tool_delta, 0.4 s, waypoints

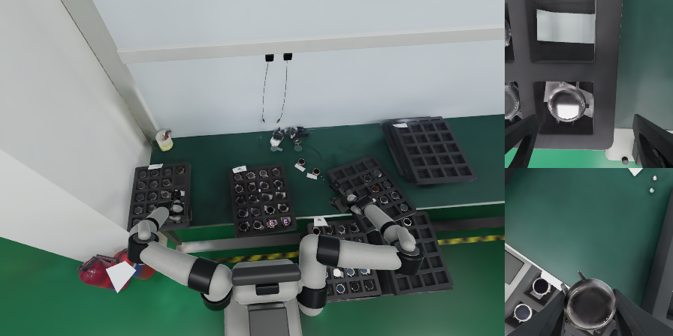R 384 1209 482, -28 89 35, 77 0 63, 39. L -373 1261 430, -3 98 20, 99 1 11, 80. Camera 1316, -1 87 49, 100 1 0

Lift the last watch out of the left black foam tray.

R459549485493486517489 L501502506499501501501
